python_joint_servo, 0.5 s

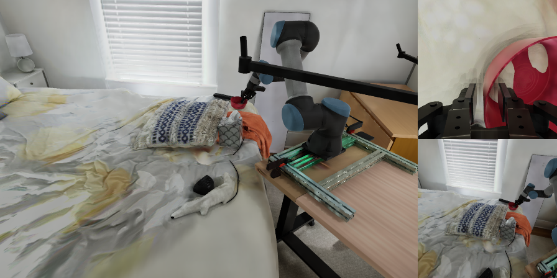R joints -207 -40 88 -143 -69 153, 728 -122 47, 23 29 -93, -4 96 29, 22. Camera -539 966 800, 71 -45 -54, -53 -85 0
arm.servo_j([-3.615, -0.697, 1.542, -2.493, -1.201, 2.675])
arm.gripper.move(0.022)

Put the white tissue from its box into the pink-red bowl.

arm.servo_j([-3.615, -0.815, 1.596, -2.423, -1.231, 2.683])
arm.gripper.move(0.026)
